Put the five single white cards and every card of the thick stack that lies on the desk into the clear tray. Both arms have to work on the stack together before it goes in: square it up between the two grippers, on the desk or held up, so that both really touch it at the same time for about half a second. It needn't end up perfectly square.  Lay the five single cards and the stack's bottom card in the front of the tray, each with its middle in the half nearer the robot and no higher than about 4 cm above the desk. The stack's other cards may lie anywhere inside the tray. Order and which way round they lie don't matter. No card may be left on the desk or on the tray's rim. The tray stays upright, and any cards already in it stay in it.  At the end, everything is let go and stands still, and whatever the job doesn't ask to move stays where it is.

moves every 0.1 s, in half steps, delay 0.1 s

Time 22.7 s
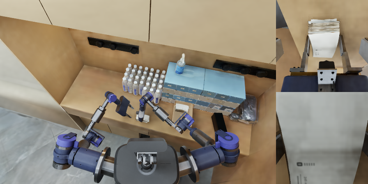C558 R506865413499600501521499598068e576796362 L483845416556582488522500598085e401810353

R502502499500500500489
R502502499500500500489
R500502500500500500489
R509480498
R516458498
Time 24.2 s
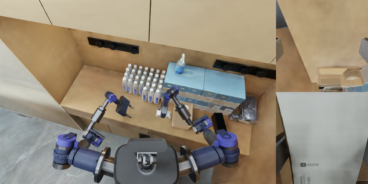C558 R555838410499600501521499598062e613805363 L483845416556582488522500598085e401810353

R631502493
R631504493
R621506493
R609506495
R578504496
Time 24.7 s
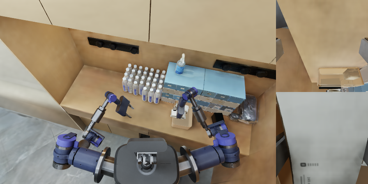C558 R585838409500600501521499598062e636807358 L483845416556582488522500598085e401810353

R552502496
R524500499
R508500501
hold
hold
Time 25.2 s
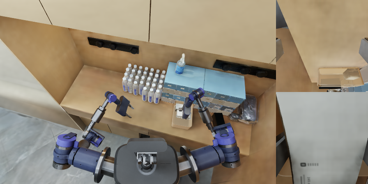C558 R597839408500600501522499598062e646807354 L483845416556582488522500598085e401810353

R499520498
R499540498
R498564497
R498580497
R499580496
R499572496
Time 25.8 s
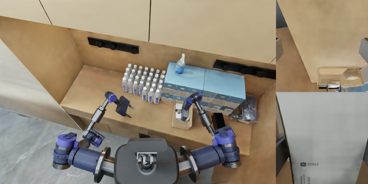C558 R596852408500600501522499598062e647810348 L483845416556582488522500598085e401810353

R499550496
R500532497
R500522500
R500520500
R500512500
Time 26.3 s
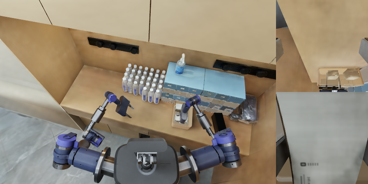C558 R596862407500600501522499598062e648812343 L483845416556582488522500598085e401810353

R502504499
hold
hold
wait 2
R500500500499500498514
R500500500499500498513
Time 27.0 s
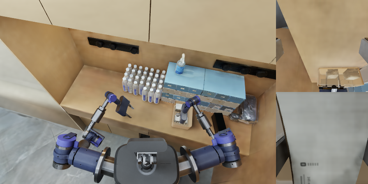C558 R596864407500600501522499598066e648812342 L483845416556582488522500598085e401810353

R499500498500500500505
hold
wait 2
R500476500
R500450500
R498414501
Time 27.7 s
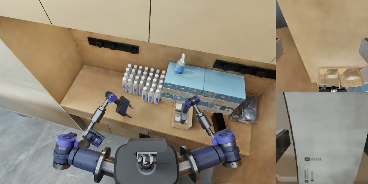C558 R596861407500600500521500598075e648811344 L483845416556582488522500598085e401810353

R500388503
R498384497
R495390486
R495420484
R495448486
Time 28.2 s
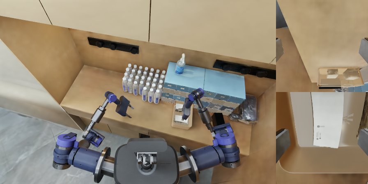C558 R596835405500600501522499598075e645807354 L483845416556582488522500598085e401810353

R497476492
R499492498
hold
hold
hold
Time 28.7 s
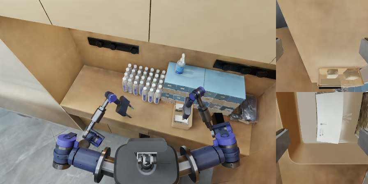C558 R595830404500600501521499598075e643806357 L483845416556582488522500598085e401810353

hold
hold
hold
hold
hold
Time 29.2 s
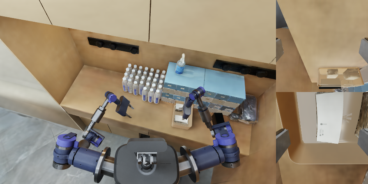C558 R595830403500600501521499598075e643806357 L483845416556582488522500598085e401810353

hold
hold
hold
hold
hold
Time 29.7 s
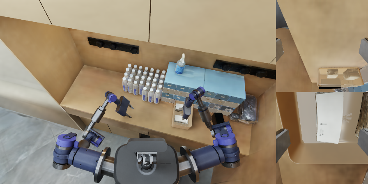C558 R595830403500600501521499598075e643806357 L483845416556582488522500598085e401810353

done
